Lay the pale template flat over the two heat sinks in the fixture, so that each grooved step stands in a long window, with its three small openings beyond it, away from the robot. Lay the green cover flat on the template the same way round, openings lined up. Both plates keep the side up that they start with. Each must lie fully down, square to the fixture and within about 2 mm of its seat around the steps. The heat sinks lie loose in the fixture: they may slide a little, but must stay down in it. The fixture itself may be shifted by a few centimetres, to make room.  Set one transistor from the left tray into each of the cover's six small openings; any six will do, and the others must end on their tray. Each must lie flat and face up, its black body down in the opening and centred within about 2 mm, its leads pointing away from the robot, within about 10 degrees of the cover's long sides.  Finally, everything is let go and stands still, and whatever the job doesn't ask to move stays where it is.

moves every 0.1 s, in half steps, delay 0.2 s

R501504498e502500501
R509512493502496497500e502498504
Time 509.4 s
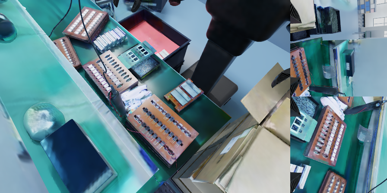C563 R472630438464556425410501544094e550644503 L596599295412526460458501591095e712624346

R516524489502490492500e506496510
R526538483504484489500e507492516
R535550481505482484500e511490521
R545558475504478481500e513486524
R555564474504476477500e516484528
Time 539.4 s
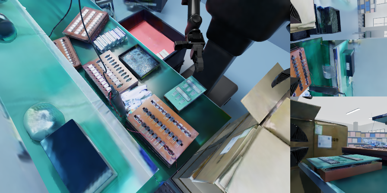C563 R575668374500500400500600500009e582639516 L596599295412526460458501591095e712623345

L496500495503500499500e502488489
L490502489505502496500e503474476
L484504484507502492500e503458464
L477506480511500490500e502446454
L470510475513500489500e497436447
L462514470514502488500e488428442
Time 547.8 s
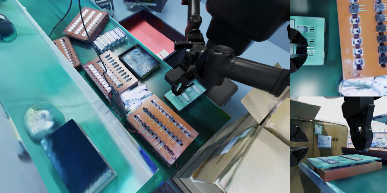C563 R575668374500500400500600500009e582639516 L541673345484598487440500580015e619589308

L501510510
L501508510
L501508510
L500508507
L500506507
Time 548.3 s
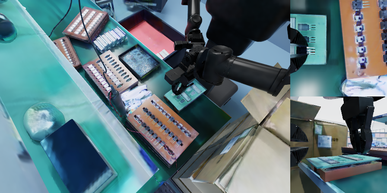C563 R575668374500500400500600500009e582639516 L541675346484598487440501580015e619589308

L499500506
L497498505e496490502
L498498503
L499496502
L498496503
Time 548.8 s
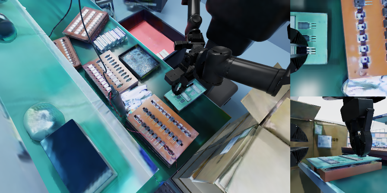C563 R575668374500500400500600500009e582639516 L541676346484598487440501580015e618589308

L498496503
hold
hold
hold
hold
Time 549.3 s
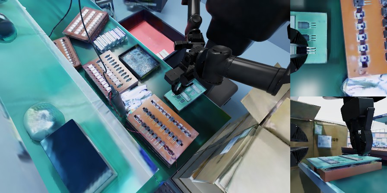C563 R575668374500500400500600500009e582639516 L541676347484598488440500580015e618589309

hold
L502504501
L502506504
L502506504
L501506503
L500506500
L500506500
L500506500
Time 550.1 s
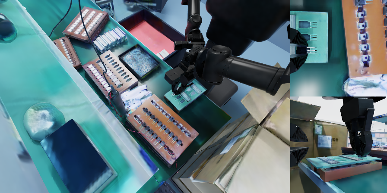C563 R575668374500500400500600500009e582639516 L541676347484598487440501580015e618589309

L500506500
L498508499
L498508499
L500504500
hold
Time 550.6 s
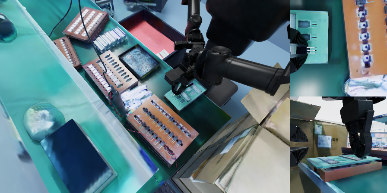C563 R575668374500500400500600500009e582639516 L541678347484598487440501580015e618590309

hold
hold
L500502500501500503514
L500502500501500503508
L501502498500500500505
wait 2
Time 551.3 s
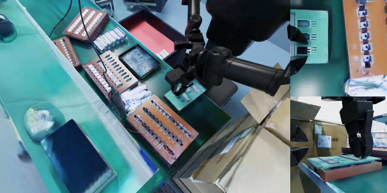C563 R575668374500500400500600500009e582639516 L541678347483598488440500580022e618590309

hold
L500494500
L500490500
L499480497
L498474492
L493470473500498500500
L489472456500496500500
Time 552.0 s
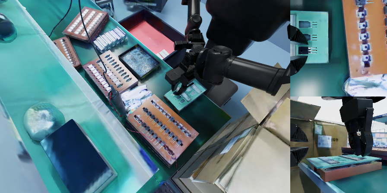C563 R575668374500500400500600500009e582639516 L541675347483598488441500580022e619588308

L482472436499492502500
L481474430499492502500
L484478437497492501500
L484482437497492501500
L483486431497494501500
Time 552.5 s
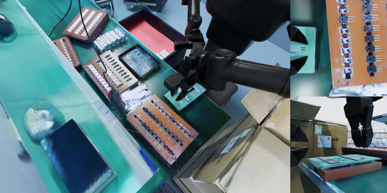C563 R575668374500500400500600500009e582639516 L538670334484598486437501578022e621585307

L483488434499494502500
L486492438499492502500
L488496442497492501500
L490498447497494501500
L493498473
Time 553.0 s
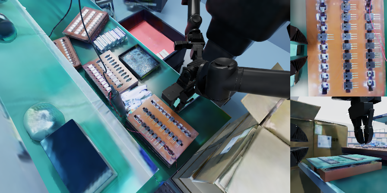C563 R575668374500500400500600500009e582639516 L535668319485598484433502574022e622584307

L493498480
L494500478e500514500
L493500473500496500500e500516500
L497502482
L497504486
